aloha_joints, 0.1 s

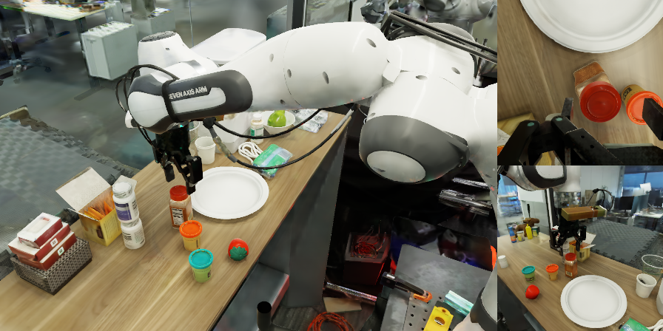R joints 37 42 -46 -83 30 110 -89, 697 36 123, -3 -2 -100, -97 24 2, 67. Camera 201 630 702, 39 -72 -57, -88 -47 0
[0.652, 0.740, -0.808, -1.455, 0.521, 1.926, -1.561, 0.80]

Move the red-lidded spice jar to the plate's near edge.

[0.647, 0.753, -0.786, -1.493, 0.557, 1.998, -1.583, 0.80]
